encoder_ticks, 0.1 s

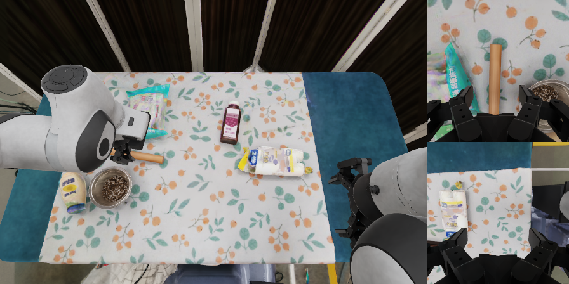R joints 1 -40 0 -153 0 112 45, 329 -244 303, -2 0 -100, -100 -1 2, 85. L joints 6 5 -6 -141 0 146 48, 482 247 123, 0 0 -100, -100 6 0, 65. Camera 277 -1 739, 36 2 -93, 7 -100 1
2055,1595,2053,304,2048,3327,2564,85,2122,2104,1975,446,2053,3705,2596,65

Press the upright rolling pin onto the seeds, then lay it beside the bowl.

done
